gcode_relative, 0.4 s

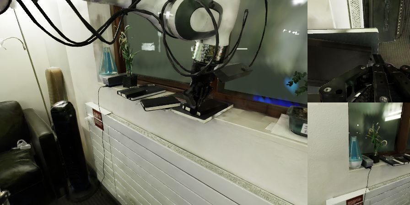R 647 -243 33, 3 19 -98, -99 13 0, 0. Camera 189 -489 250, 69 64 -34, 68 -74 -2

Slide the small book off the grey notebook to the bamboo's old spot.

G91 G1 X0.7 Y0.3 Z0.2 A-0.1 B0.2 C0.2 S0.0
